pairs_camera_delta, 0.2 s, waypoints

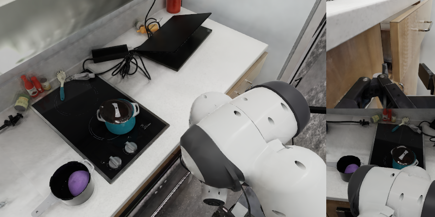R 225 77 1018, 19 -65 73, 97 22 -5, 50. Camera 767, 0 -60 -80

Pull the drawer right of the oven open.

position x=-1 y=-16 z=+17 rotation rx=+0.8 ry=-1.7 rz=-0.7 grip=-1
